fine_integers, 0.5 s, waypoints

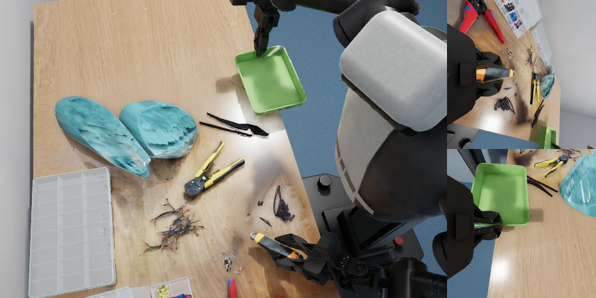R 106 -580 56, 20 28 -94, 5 -96 -28, 2. L 229 62 48, 61 -59 -53, -74 -67 -10, 32. Camera 415 264 1102, -10 -44 -89, -98 22 0
10632,-58037,5552,-28418,-297,-2931,192,22923,6246,4806,22664,-10836,13115,3186

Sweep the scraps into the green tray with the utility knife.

-1366,-48134,5254,-28420,-266,-2875,0,28813,-2442,5090,18492,-14425,10690,0
